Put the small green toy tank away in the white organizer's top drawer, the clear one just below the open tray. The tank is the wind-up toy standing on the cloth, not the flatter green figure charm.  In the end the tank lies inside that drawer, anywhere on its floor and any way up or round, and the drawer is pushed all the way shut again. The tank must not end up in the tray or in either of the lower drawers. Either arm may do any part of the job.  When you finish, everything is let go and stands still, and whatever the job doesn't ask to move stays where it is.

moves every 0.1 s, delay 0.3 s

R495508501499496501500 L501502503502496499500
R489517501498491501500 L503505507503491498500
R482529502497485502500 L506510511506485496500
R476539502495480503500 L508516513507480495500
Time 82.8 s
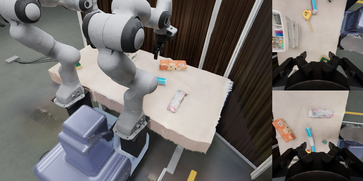C542 R537647493499600498452498412085e481561390 L427646555501600500454500411085e371561450

R473545502495477504500 L511522513507477494500
R473547501495476505500 L513526512507475493500
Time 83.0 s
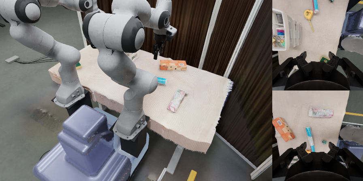C542 R536648493499600498456497410085e482561390 L428646556502600502457502410085e371561450

R474545500495476505500 L516529512508474492500
R475543500496476506500 L518531512508474491500
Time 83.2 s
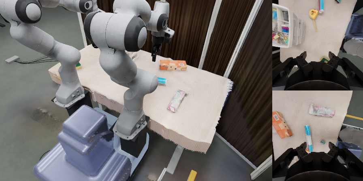C542 R531655493498600495467494406085e484560391 L429647559504600507469508405085e372561450

R476541499497477506500 L520533511507474490500
R476539499498477506500 L520533510507474489500
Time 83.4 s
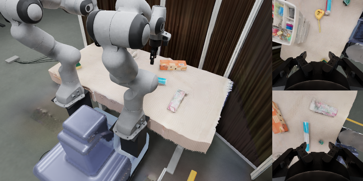C542 R528661493497600492479491403085e486559393 L432650562507599512481513403085e374561450

R477537497498478507500 L521534510506474488460
R478535496498479507500 L521534510506474487460
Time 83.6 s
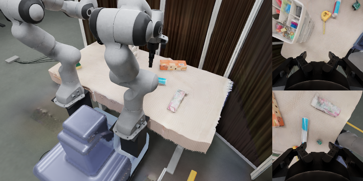C542 R524666493496599489491489401085e488558396 L435654564510598518494518402085e376560451

R479534496499480507479 L522535510505475487460
R480533495500481507479 L522535510505475487464
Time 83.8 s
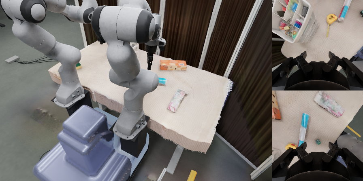C542 R521671493495599488502488401085e490557398 L438658565513596523507522403081e378560452

R480533495501482507482 L522535510504475486474
R481533494501482507492 L522535510503475485483
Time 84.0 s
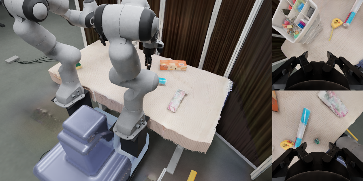C542 R519674493495599486510487401083e491556399 L441661567516595527517524405067e380559454

R481532493501483507500 L522534510502476485492
R482532493502484507500 L522534510501476485500
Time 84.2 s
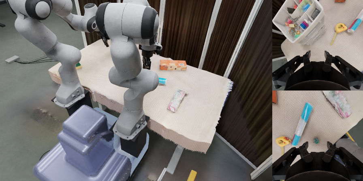C542 R516679492493599486522487403064e493556402 L446666569520592534534526409044e383557459

R482533493502485506500 L522532509500476484500
R483533493503485506500 L522531509500476484500
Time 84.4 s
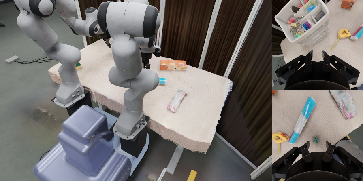C542 R514682492493599486529488405064e494555403 L448669570522590537543525413036e386556463

R483533493503487505500 L521528509499478484500
R485531493503489505500 L520525508498480486500
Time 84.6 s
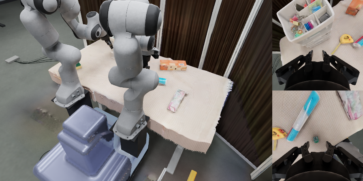C542 R511687491491599486538491408064e496555406 L452673572525587542557522421036e391554471

R487527493503491504500 L518520508498483487500
R490523494502493504500 L515516508498486489500
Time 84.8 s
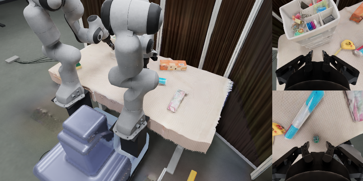C542 R510690491490599487543492410064e497554408 L453676573527585545565518426036e393554476

R492519495502494503500 L511513508498489491500
R493517495502495503500 L509510506498491493500
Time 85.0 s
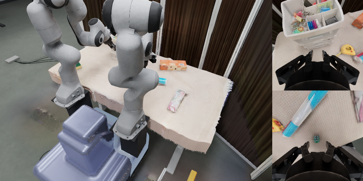C542 R507694490489599488549495413064e498554410 L456679574529583548574512434036e396554484

R493516496502496502500 L508509505499492494500
R493515495502496502500 L509507504499493494500
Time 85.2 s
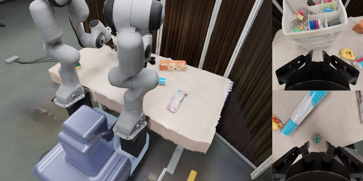C542 R507696489489599489551496414064e498554412 L457680575529582549578509438036e398554488

R493515495501496502500 L509508504499493494500
R494514495501497502500 L508508503499494495500
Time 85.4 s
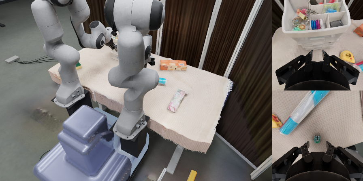C542 R506698489488599490553498415064e499553414 L458681576530582549581505442036e399554491

R496511495501498502500 L506507502499496497500
R497509496 L505506501499498498500
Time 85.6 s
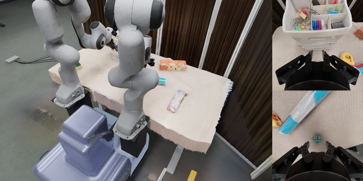C542 R505699489488599491555499416064e499553415 L459682577530581550583503445036e400555492

R498507496 L505505501
R498506496 L504504500
